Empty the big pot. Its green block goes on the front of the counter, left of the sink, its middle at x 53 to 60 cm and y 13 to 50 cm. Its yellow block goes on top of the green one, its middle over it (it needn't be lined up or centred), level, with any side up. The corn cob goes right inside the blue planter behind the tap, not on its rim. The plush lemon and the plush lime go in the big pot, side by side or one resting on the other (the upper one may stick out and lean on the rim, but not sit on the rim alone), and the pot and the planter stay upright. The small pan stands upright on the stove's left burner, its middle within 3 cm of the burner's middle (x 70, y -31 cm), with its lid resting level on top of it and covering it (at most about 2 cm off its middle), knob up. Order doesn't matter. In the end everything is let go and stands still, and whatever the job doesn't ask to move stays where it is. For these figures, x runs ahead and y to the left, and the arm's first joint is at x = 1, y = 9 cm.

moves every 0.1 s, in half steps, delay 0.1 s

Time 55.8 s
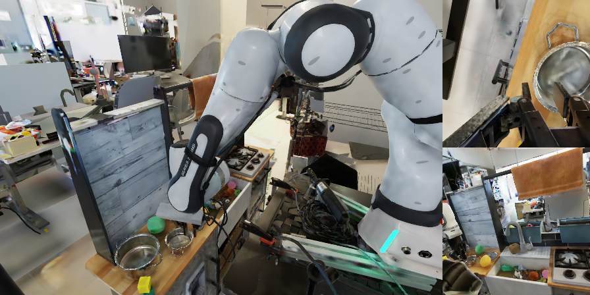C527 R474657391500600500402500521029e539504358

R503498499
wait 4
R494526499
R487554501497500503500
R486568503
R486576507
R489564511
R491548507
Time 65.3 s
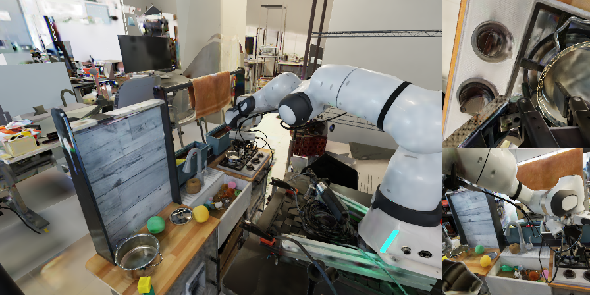C527 R531658532500600500402500521030e571547428

R443430358499476502540
R432450317497476503540
R436468293496478500537
R448480285496482500529
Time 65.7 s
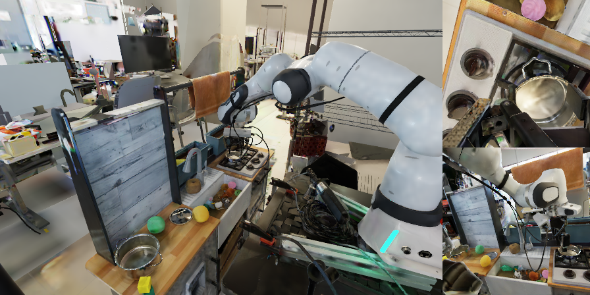C527 R519649519499600501401499512061e563529421

R456482292497486501520
R459478300499488502512
R458474308501490503500
R454472311500492504500
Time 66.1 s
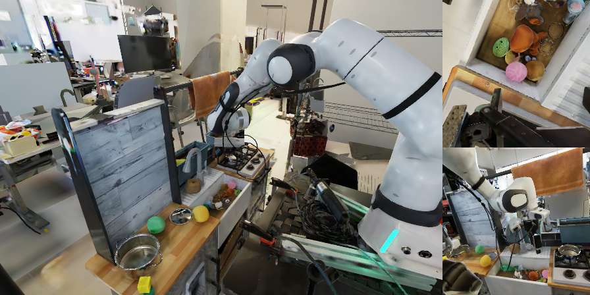C527 R508650491500600500400500503086e554514409

R453474315500492504500
R451476318501490503500
R451478323503488503500
R452480327503488503500
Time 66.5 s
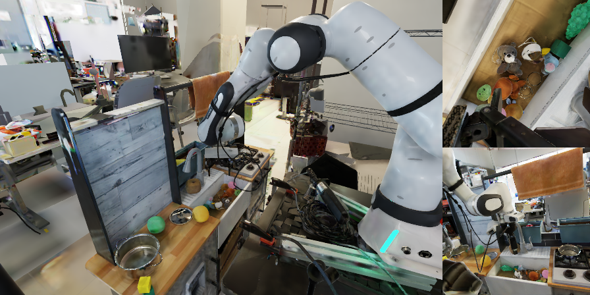C527 R497650464501600499400501496086e550505397

R453484330504486502500
R453486334504484502500
R456490349504484502500
R460496364504482502500
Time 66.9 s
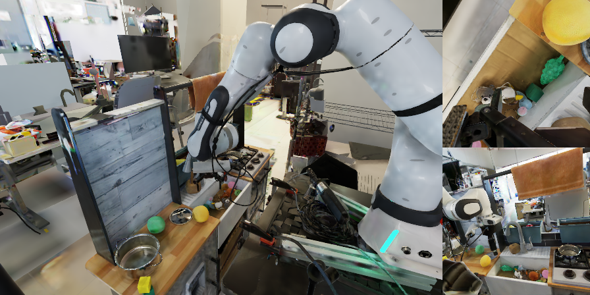C527 R487650438501600499401501487086e546501385

R470498402503486503500
R477500436501488503500
R492498473501494503500
R502496496
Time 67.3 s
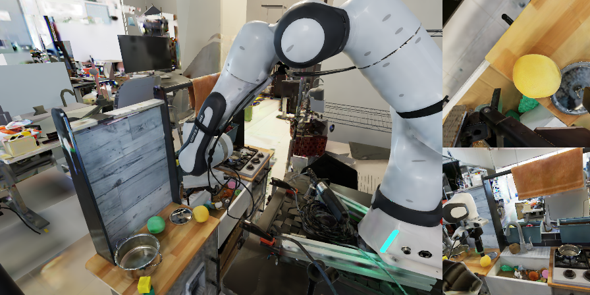C527 R480651422501600499402501479086e543501377

R504494506
R504494506
R504494506
R505494504
R506496502
